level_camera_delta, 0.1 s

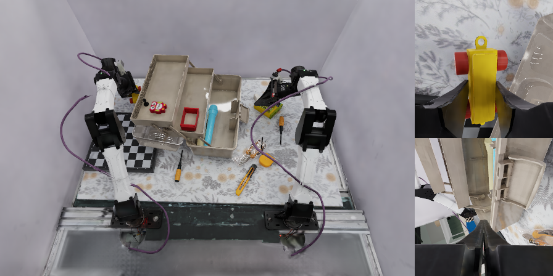R 197 775 643, -90 42 15, 41 91 -6, 0. L -382 850 778, 11 78 62, 93 -30 23, 35. Camera 947, -2 86 52, 100 2 0

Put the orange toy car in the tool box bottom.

R500500500 L500493500502501500465
